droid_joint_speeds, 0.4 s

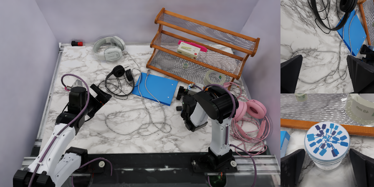R joints 25 118 23 80 44 9, 379 -251 27, 92 -34 -19, -34 -94 2, 87. L joints -11 51 30 -16 5 -52, 270 214 139, 77 -23 -60, 31 -69 66, 89. Camera -160 37 961, 50 0 -87, 0 -100 0

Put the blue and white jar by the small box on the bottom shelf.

[0.06, -1.05, 0.06, -1.15, -0.06, -0.15, 0.06, 0.00, 0.00, 0.00, 0.00, 0.00, 0.00, 0.00]
